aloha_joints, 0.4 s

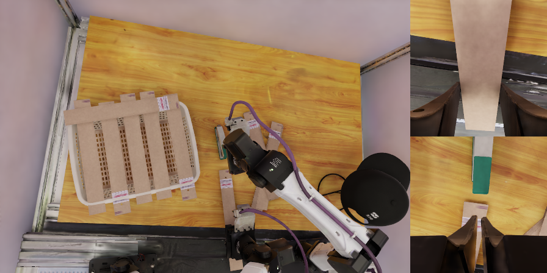R joints 41 117 98 -57 6 28, 319 -32 90, 25 7 -97, 22 -98 -2, 4. L joints -80 114 79 -56 -10 -84, 54 -48 32, 16 4 -99, 7 -100 -3, 43. Camera 302 198 827, 13 -19 -97, -2 -98 19
[-1.405, 1.988, 1.386, -0.984, -0.179, -1.466, 0.50, 0.718, 2.042, 1.704, -0.990, 0.107, 0.490, 0.05]

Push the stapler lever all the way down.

[-1.408, 1.991, 1.385, -0.981, -0.227, -1.482, 0.00, 0.724, 2.046, 1.712, -1.014, 0.121, 0.500, 0.05]
